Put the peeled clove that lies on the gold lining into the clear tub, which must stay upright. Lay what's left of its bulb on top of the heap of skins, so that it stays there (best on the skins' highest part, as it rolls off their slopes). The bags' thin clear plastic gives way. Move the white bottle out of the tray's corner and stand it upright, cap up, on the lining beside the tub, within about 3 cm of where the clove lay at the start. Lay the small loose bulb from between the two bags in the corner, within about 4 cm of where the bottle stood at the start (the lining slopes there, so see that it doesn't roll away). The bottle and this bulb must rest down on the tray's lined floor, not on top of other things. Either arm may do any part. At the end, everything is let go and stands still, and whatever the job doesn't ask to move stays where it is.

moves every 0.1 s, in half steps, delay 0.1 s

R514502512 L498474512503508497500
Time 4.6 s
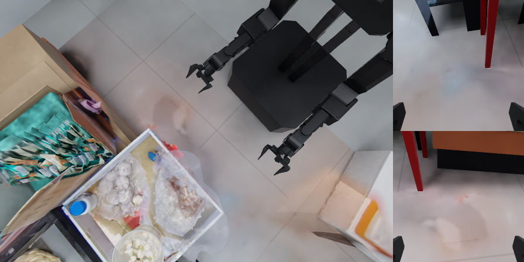C581 R495745345430555454437484576099e582720426 L585741238444552436433517572100e677719311

R530506523 L498450527505516491500
R543508533 L498420524501520496500
R529508524 L502444510497512497500
R522500524 L501450511497512497500
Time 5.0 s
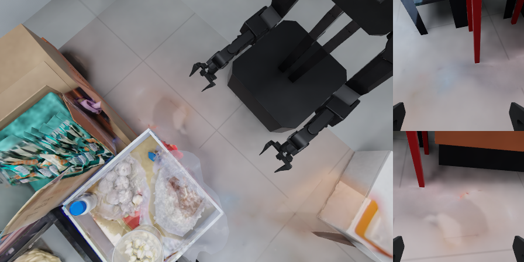C581 R501747349432557454436484576099e586720429 L584731242439556444441516579100e679718309

R525494526 L498448527504518493500
R536498535 L499424526500520494500
R540508539 L498418522500520494500
R536502538 L492418525500520494500
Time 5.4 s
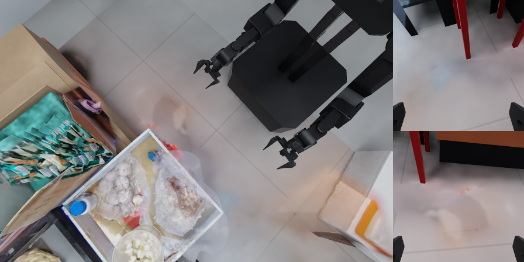C581 R507747354431556454437484576099e591720434 L584722249436563456453514587100e681716304

R534498537 L493418523498520496500
R521498525 L496448515497512497500
R521498525 L498450512495512496500
R525498529 L498446524502518491500
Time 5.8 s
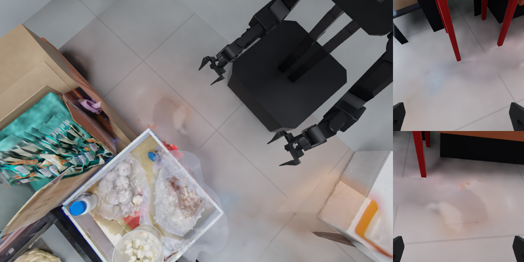C581 R512748358431556454437484576099e598719439 L583711254434566464463513592100e680714298

R536500538 L496422523500520494500
R525504529 L495444509496512499500
R521498525 L497452513497512497500e503470450
R524494528 L500450528505518491500e504458433
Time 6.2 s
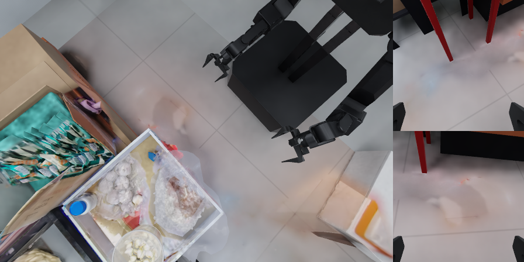C581 R517748362431556454437484576099e603718444 L582700259432569474474510596100e677710290

R536500538 L500426521496520492500
R525506529 L497446510494512498500
R521500525 L496458517498512496500e502456444
R524494528 L501454527503516490500e506436424
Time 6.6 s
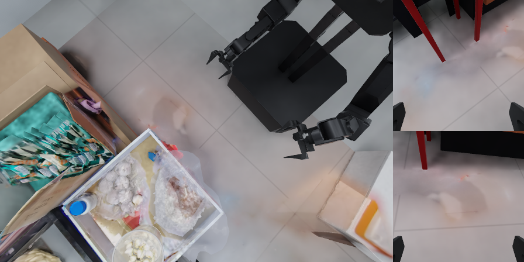C581 R523749367431556454437484576099e608716448 L581690264432572485485507599100e676702279

R536500538 L503428518495520491500
R525506529 L501450511497512497500
R521500525 L501462514496512492500e511424437
R525494526 L502456528505516488500e512398424
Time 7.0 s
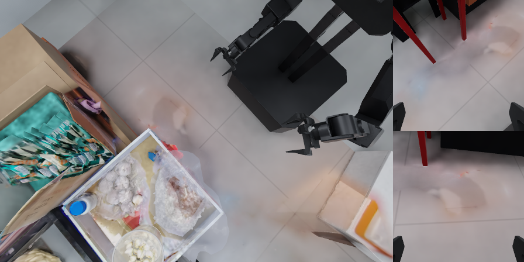C581 R528749372431555454437484576099e613714453 L581680270434575495497504600100e676689266

R537500536 L504426517493518489500
R527504527 L504456508495510496500
R522500524 L501468514497512495500
R525494526 L504462527505516488500e498416459
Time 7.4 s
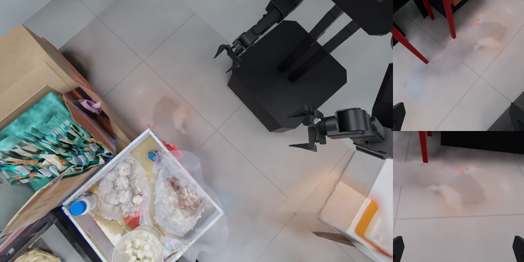C581 R533750376431555454437484576099e618711457 L581669274436577503509504600100e676672256

R536500532 L501436514499514492500e494396454
R528504526 L506456500494508495500
R517500520 L502476504500506494500
R514496517 L503482513504508493500e497452485
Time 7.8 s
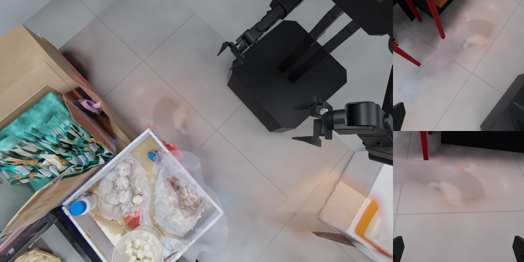C581 R538751380431556454436484576099e622709460 L581659277439579508518504598100e675660250

R520498520 L499470504500506494500e499442483
R519500518 L504478493497502495500
R513498513 L501488496501502496500
R509498511 L501492498502502494500e508458491
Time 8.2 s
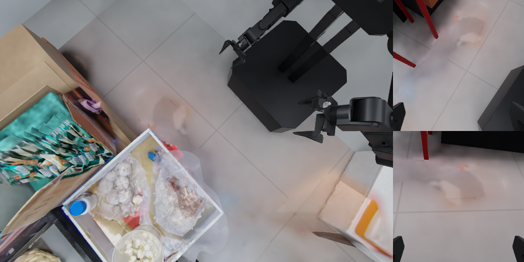C581 R541751383431556454436484575099e624707462 L581653280441580513524502597100e674652248

R509498511 L498488499e511446491
R511498512 L506490487497498495500
R511498512 L505494494500502494500
R509498511 L501494496e509462495
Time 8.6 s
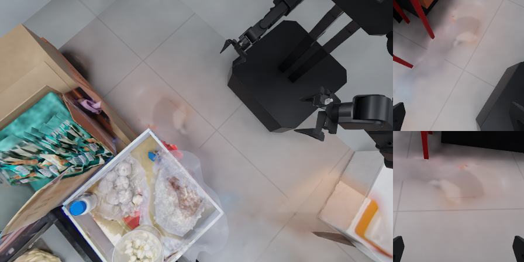C581 R542751384431556454436484575099e625706463 L581650282443581515527501596100e674646247

R506498508 L501496496e509464495
R503498505 L507502485498496496500
R502496504 L505506488
R503498505 L503506490
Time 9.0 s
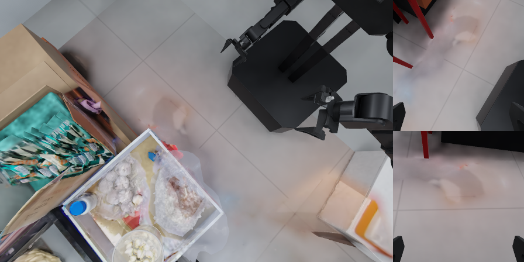C581 R542751385431556454437484576099e626705463 L580649282443581516528501596100e674642246

R503500503 L503508490
R504502501 L504508493
L504506493
L502506494
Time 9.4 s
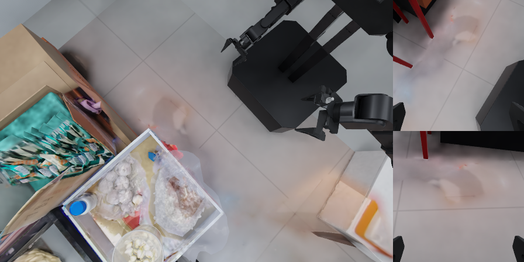C581 R543750385431555454437484576099e627705463 L580649282443581515527501596100e675642246

L501504496
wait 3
B505499499
B510498499
B514497500
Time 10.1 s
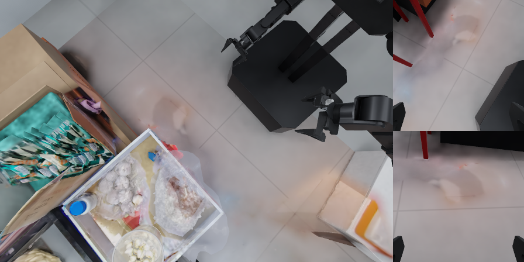C581 R543751385431556454437484576099e626705463 L580649281443581515527500596100e674642246

B518496500
B519495500
B520495500
B520495500
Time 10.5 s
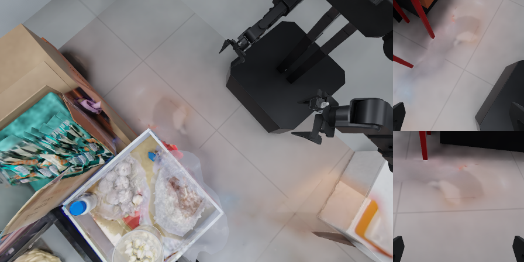C581 R539751383431556454437484576099e623705461 L576649279443581515527500596100e671642244

B520495500
B520495500
B520495500
B520495500
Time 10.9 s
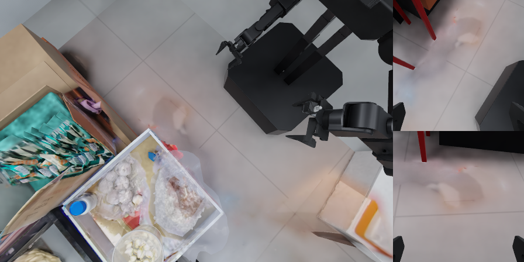C581 R535751381431556454437484576099e618705459 L572649276443581515527500596100e666642242

B520495500
B520495500
B519495500
B519495500
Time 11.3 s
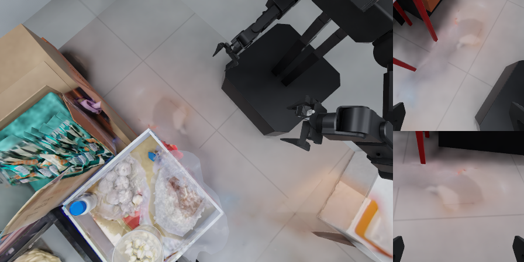C581 R530751378431556454437484576099e614705456 L567649274443581515527500596100e662642239

B519495500
B520495500
B520495500
B520495500
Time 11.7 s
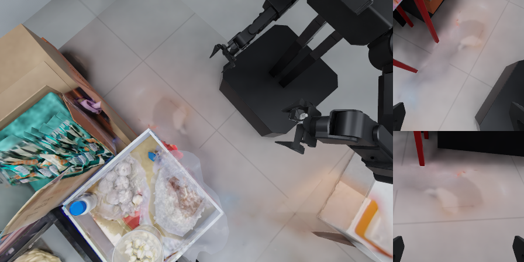C581 R526751376431556454437484576099e610705454 L563649272443581515527500596100e658642237

B520495500
B520495500
B520495500
B520495500
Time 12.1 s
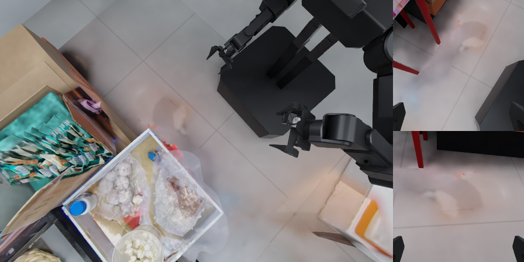C581 R522751374431556454437484576099e605705452 L559649270443581515527500596100e653642235

B520495500
B519495500
B519495500
B519495500
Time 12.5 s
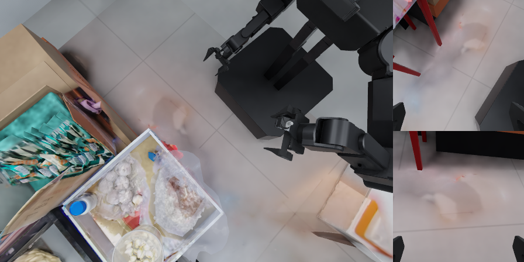C581 R517751371431556454437484576099e601705449 L554649267443581515527500596100e649642233

B520495500
B520495500
B520495500
B520495500
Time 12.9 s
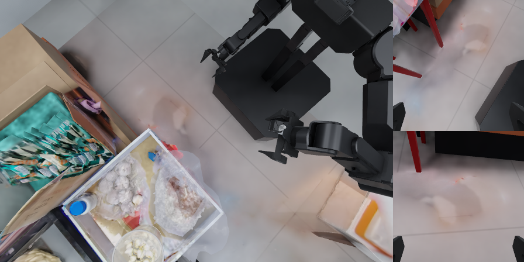C581 R513751369431556454437484576099e597705447 L550649265443581515527500596100e645642230

B520495500
B520495500
B520495500
B520495500
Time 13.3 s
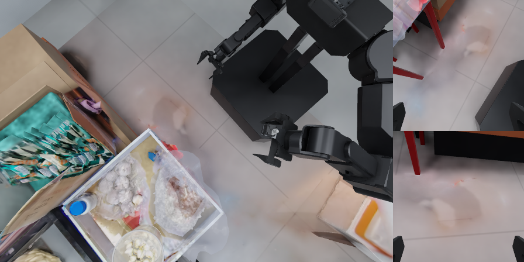C581 R509751367431556454437484576099e592705445 L546649263443581515527500596100e640642228

B519495500
B519495500
B519495500
B520495500
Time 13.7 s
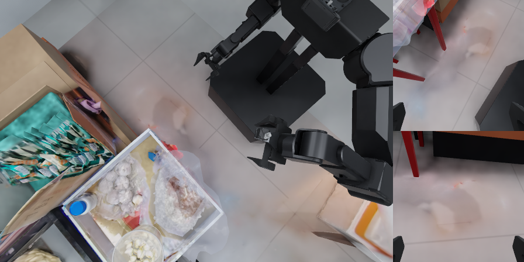C581 R504751365431556454437484576099e588705443 L541649260443581515527500596100e636642226

B520495500
B520495500
B520495500
B520495500
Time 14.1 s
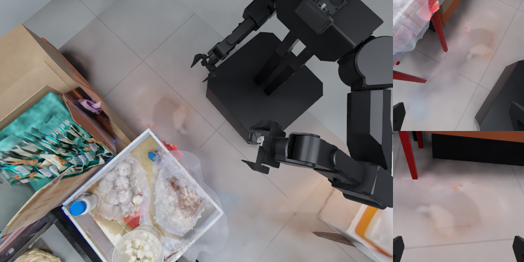C581 R500751362431556454437484576099e584705440 L537649258443581515527500596100e632642223

B520495500
B520495500
B520495500
B519495500
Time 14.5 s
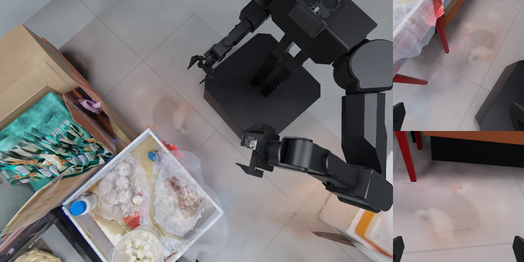C581 R495751360431556454437484576099e579705438 L533649256443581515527500596100e627642221

B519495500
B519495500
B520495500
B520495500
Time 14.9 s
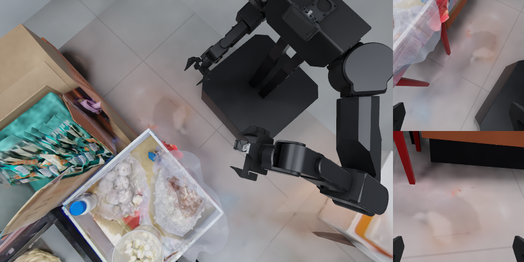C581 R491751358431556454437484576099e575705436 L528649254443581515527500596100e623642219

B520495500
B520495500
B520495500
B520495500
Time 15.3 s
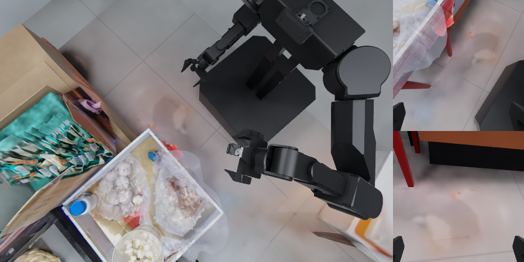C581 R487751356431556454437484576099e570705433 L524649251443581515527500596100e619642217

B520495500
B520495500
B519495500
B519495500
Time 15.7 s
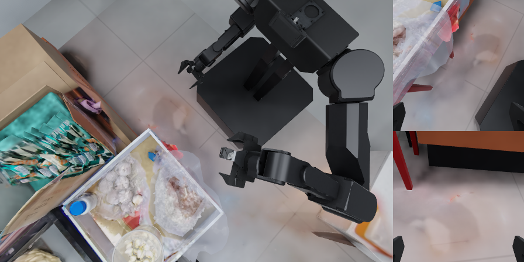C581 R482751353431556454437484576099e566705431 L520649249443581515527500596100e614642214

B519495500
B520495500
B520495500
B520495500
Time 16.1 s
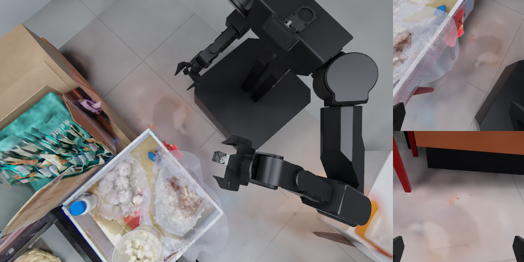C581 R478751351431556454437484576099e562705429 L515649247443581515527500596100e610642212

B520495500
B520495500
B520495500
B520495500
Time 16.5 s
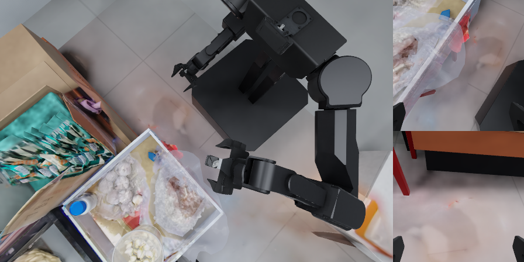C581 R474751349431556454437484576099e557705427 L511649244443581515527500596100e605642210

B520495500
B519495500
B519495500
B519495500
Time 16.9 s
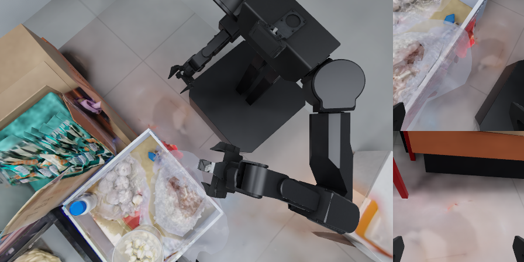C581 R469751346431556454437484576099e553705424 L506649242443581515527500596100e601642207

B520495500
B520495500
B520495500
B520495500
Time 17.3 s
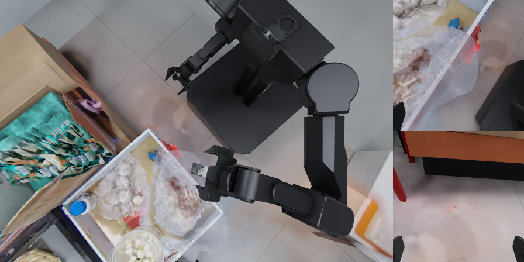C581 R465751344431556454437484576099e549705422 L502649240443581515527500596100e597642205

B520495500
B520495500
B520495500
B520495500
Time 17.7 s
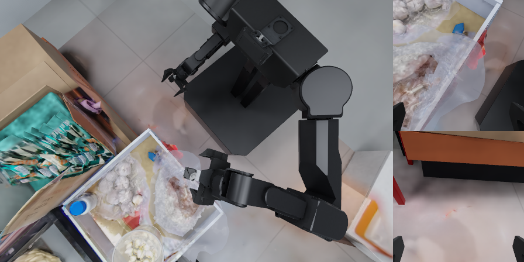C581 R461751342431556454437484576099e544705420 L498649238443581515527500596100e592642203

B519495500
B519495500
B519495500
B520495500
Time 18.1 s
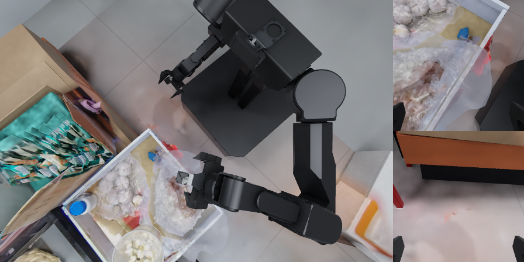C581 R456751340431556454437484576099e540705417 L493649235443581515527500596100e588642201

B520495500
B520495500
B520495500
B520495500
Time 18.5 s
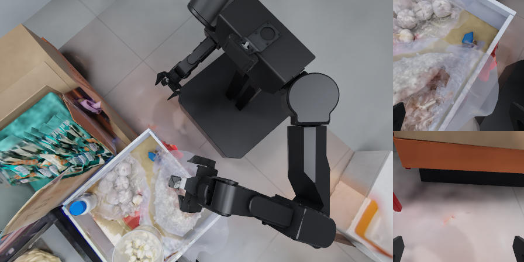C581 R452751337431556454437484576099e536705415 L489649233443581515527500596100e584642198

B520495500
B520495500
B519495500
B519495500
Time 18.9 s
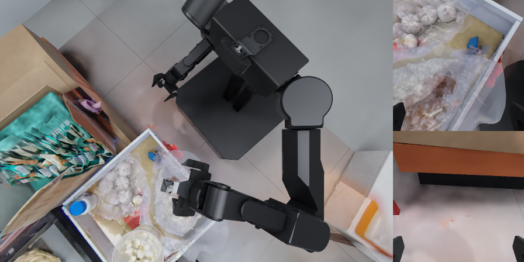C581 R447751335431556454437484576099e531705413 L485649231443581515527500596100e579642196

B519495500
B520495500
B520495500
B520495500
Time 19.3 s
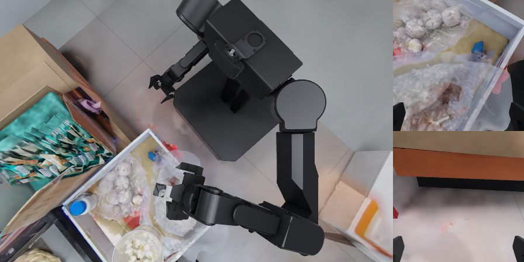C581 R443751333431556454437484576099e527705411 L480649229443581515527500596100e575642194

B520495500
B520495500
B520495500
B520495500
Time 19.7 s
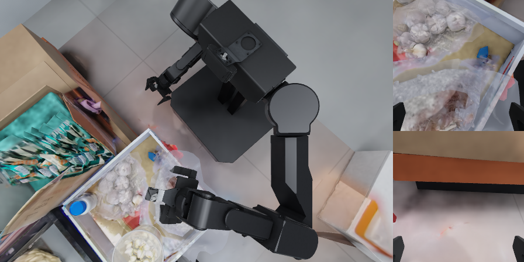C581 R439751330431556454437484576099e523705408 L476649226443581515527500596100e571642191

B520495500
B519495500
B519495500
B519495500
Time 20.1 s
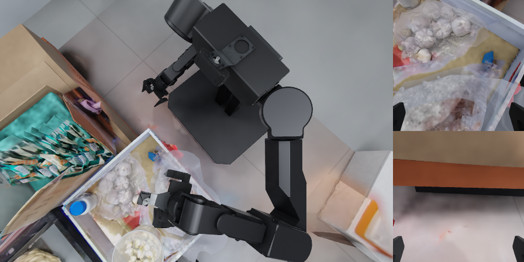C581 R434751328431556454437484576099e518705406 L472649224443581515527500596100e566642189

B520495500
B520495500
B520495500
B520495500
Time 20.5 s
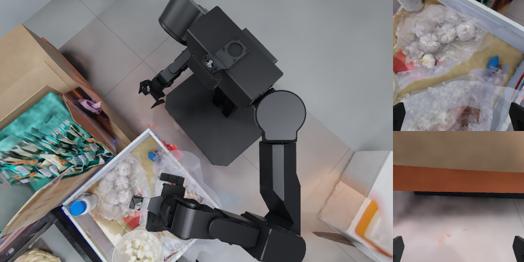C581 R430751326431556454437484576099e514705404 L467649222443581515527500596100e562642187

B520495500
B520495500
B520495500
B520495500
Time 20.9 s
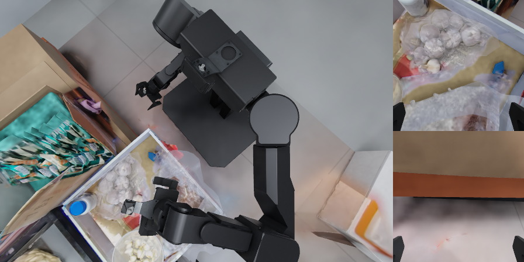C581 R426751324431556454437484576099e509705401 L463649219443581515527500596100e558642185

B519495500
B519495500
B519495500
B520495500
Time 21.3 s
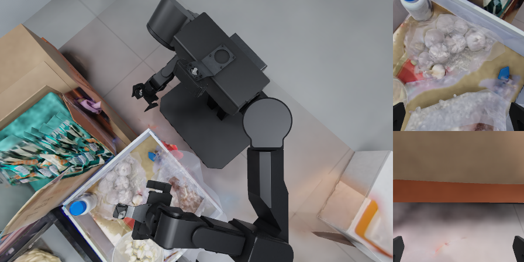C581 R421751321431556454437484576099e505705399 L459649217443581515527500596100e553642182

B520495500
B520495500
B520495500
B520495500
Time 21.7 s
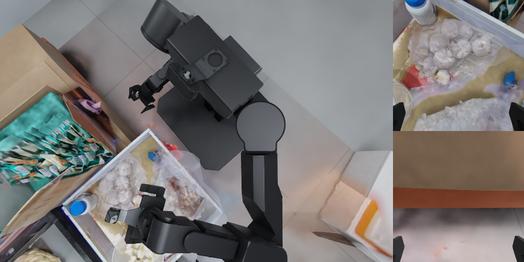C581 R417751319431556454437484576099e501705397 L454649215443581515527500596100e549642180

B515496500
B510497500
B505498500
hold
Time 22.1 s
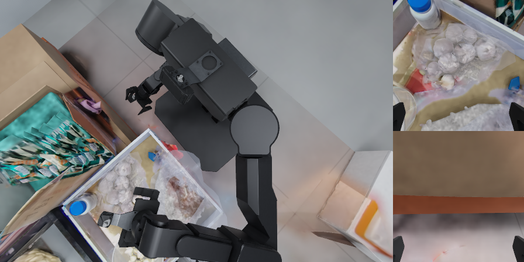C581 R414751317431556454437484576099e498705395 L451649213443581515527500596100e546642179

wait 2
L488520495494516495494
L475536489489530491494
L460546482491530489490e464482496
L457546482492530491493e460472495
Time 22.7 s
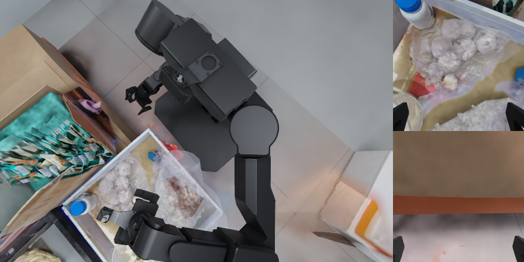C581 R414751317431556454437484576099e498705395 L448656213450585520545505589090e542641178

L462542476489528488490
L460540479491530489494
L458544485491532489490e440476500
L459540481489530491493e441464502
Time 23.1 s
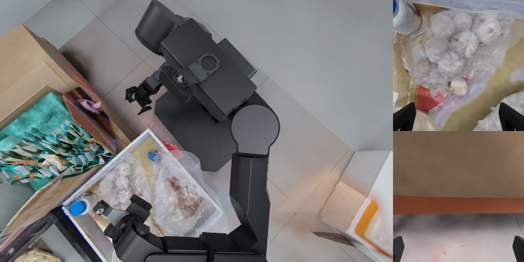C581 R414751317431556454437484576099e498705395 L441665211462589525567508574076e533638178

L461538472485528490489
L458542478488530490493
L457546482488530490490
L457542480486528491494e426464516
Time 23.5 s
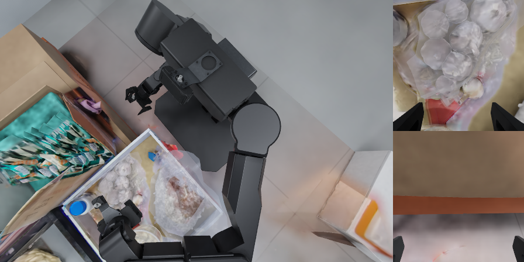C581 R414751317431556454437484576099e498705395 L435673207474594524584510554061e520634180

L458538478489530491490e424456520
L462536471483530489493
L470524483492512494500
L475524492494512495493
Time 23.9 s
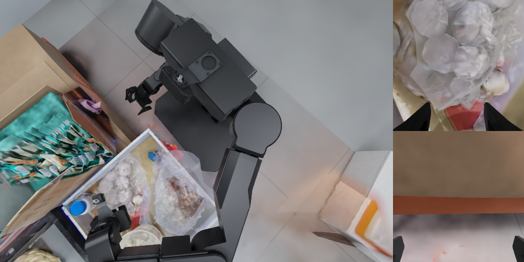C581 R414751317431556454437484576099e498705395 L428680204484597520593508536050e507630184

L481528489491522495493e453490518
L470526493494518495500e445492525
L480512496494508495500
L481504495496506499494
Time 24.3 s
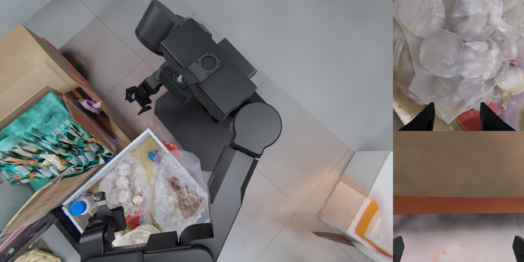C581 R414751318431556454437484576099e498705395 L425686203490598518597506523043e499630187

L486508491496510499494
L480508502500508500500
L483514504498508499500
L486518501498510499500
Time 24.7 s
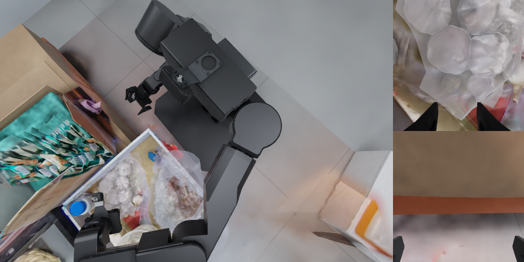C581 R414751318431556454437484576099e498705395 L423687201492599515598506516037e494629189

L486508501497510497500e475452518
L485490503496510499500
L489496504494508501500
L497502513
